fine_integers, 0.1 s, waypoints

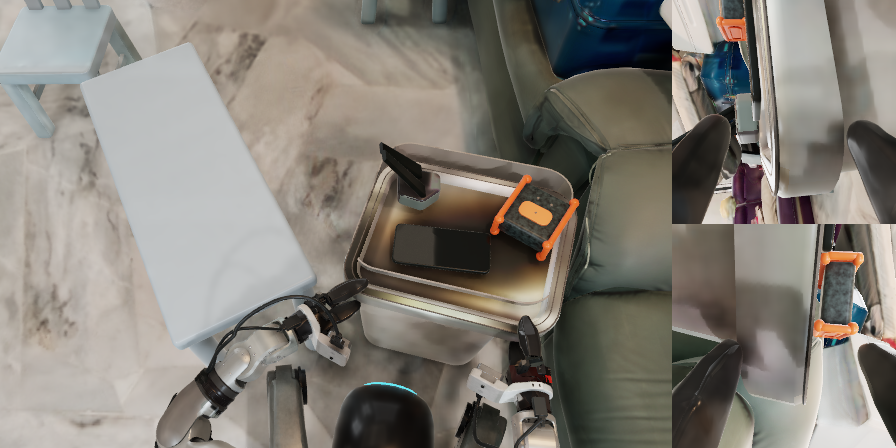R 303 -198 559, 98 12 -17, 16 4 99, 63. L 328 71 551, 66 -73 -17, -12 12 -98, 63. Camera 2 7 1408, 47 13 -88, 18 -98 -5
30334,-19783,55898,12450,14399,11952,6270,32790,7102,55091,-7709,19617,-16503,6291

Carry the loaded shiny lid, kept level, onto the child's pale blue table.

32523,-18761,55272,12649,12152,11573,4964,35124,6077,55430,-7048,18235,-17755,5025
